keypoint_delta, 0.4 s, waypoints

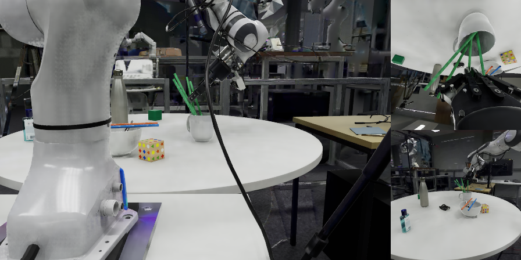R -15 108 1151, -71 71 1, 0 0 -100, 11. Camera 262, 0 19 98, 100 0 0

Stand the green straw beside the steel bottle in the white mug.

R501500500500499513500498483
